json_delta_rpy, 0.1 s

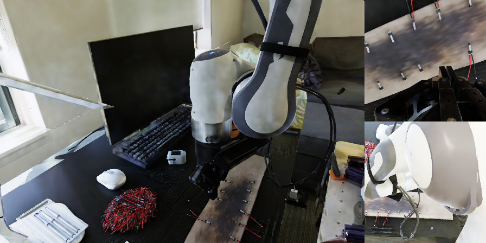R 375 167 55, -2 0 -100, 30 95 -1, 4. Camera 158 611 497, 50 -75 -44, -84 -54 -5

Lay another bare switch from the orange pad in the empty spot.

{"arm": {"position": {"x": -1.7, "y": 1.4, "z": -0.4}, "rotation": {"roll": 0.1, "pitch": -0.1, "yaw": -0.2}, "grip": 0.00}}
